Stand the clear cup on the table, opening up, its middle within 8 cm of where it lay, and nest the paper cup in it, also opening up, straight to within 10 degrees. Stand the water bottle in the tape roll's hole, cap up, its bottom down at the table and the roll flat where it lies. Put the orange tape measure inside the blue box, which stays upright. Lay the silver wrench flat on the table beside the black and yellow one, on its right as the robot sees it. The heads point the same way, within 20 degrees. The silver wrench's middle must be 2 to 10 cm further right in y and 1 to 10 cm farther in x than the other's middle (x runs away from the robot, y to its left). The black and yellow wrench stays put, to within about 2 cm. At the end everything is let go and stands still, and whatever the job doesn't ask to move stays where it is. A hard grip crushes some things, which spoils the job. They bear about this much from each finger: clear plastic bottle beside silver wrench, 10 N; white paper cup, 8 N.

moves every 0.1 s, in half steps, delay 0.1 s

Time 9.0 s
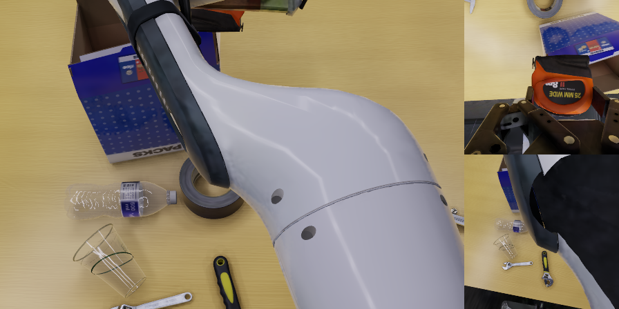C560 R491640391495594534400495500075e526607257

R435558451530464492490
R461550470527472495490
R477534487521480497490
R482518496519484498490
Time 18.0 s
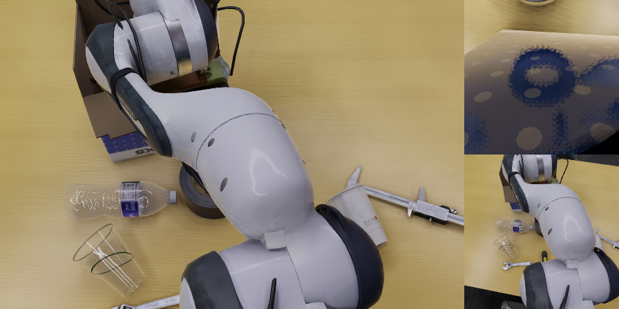C560 R470727417497600507404499471075e512650298

R512506499503500499514
R510502494501500498508
R505504489
R503506490
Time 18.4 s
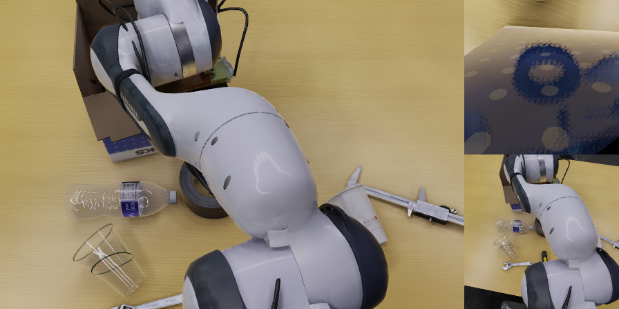C560 R472727418497600509404500471089e513649298

R499506493
R499506497
hold
hold
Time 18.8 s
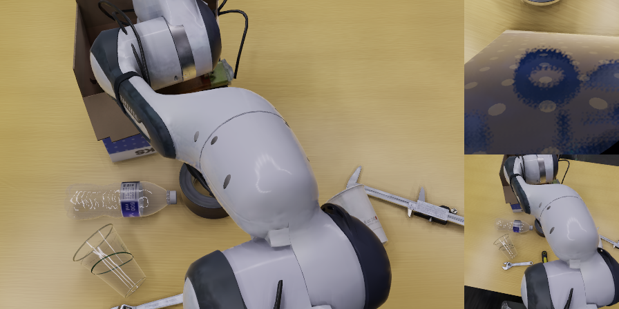C560 R472728416498600509404500471089e513648297

R498500504
R498500504
R498500504
R498500504
hold
R498500504
R498500504
R498500504
R497470505
R496440505504500502500
R496390505508500502500
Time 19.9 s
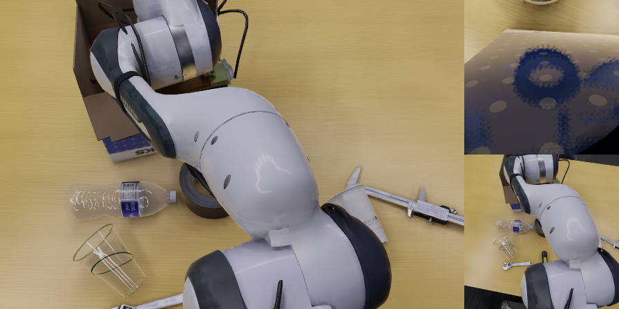C560 R472726417497599510404500471089e513647297

R495350497510500503500
R498322486513500504500
R501310474517500506500
R504338444519496511500
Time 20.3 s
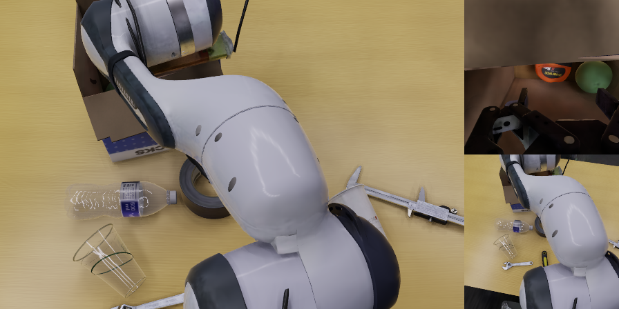C560 R471705421495598519404501472089e515640293

R508372418521492517500
R508428382517486528500
R514474374510486525500
R522518333506480529500
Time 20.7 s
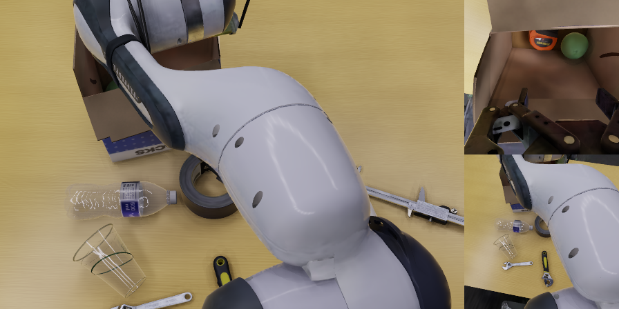C560 R469679417483592534405495469089e520624281

R522556347499482520500
R524562321502480528500
R523550309507480537500
R524522343509486531500
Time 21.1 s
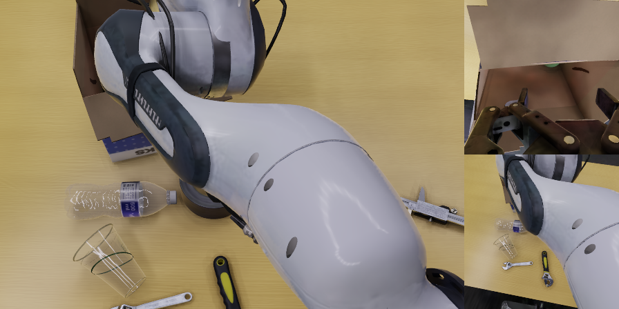C560 R468681399465587534411480459089e526610264

R534510346517488530500
R528502385515492520500
R522508375518492527500
R516506406515494520500
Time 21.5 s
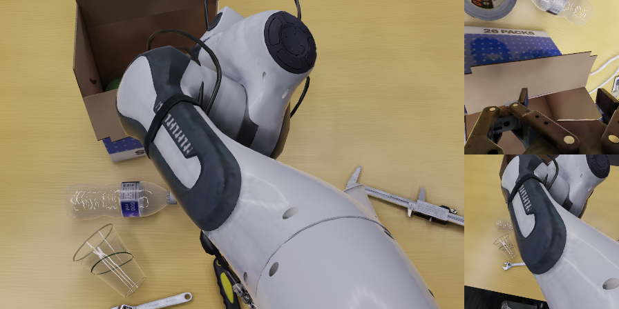C560 R470684380448578535419468452089e527603246

R517540424526496519500
R517544451525498512500
R515568460530498512500
R513566468529500509500
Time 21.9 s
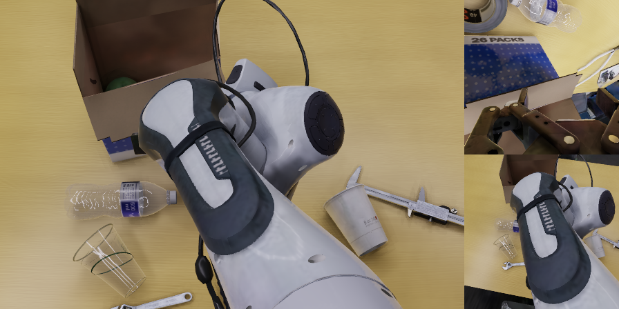C560 R471690370440569541423465447089e526601237

R509574480532498511500
R509564491530500508500
R507576499531500508500
R505566507528500507500
